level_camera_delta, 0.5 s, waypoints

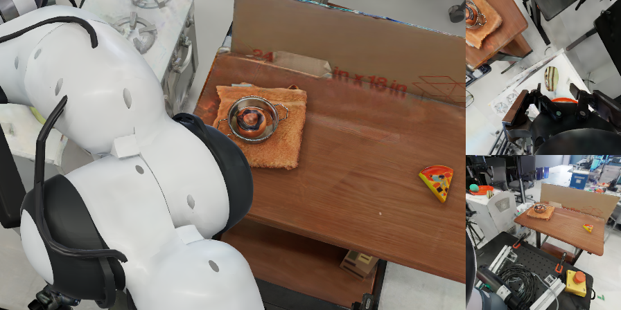R -342 854 550, 5 99 -13, -79 -4 -62, 74. Camera 1044, 0 90 44, 100 0 0

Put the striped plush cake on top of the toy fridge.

R500500500500500500499
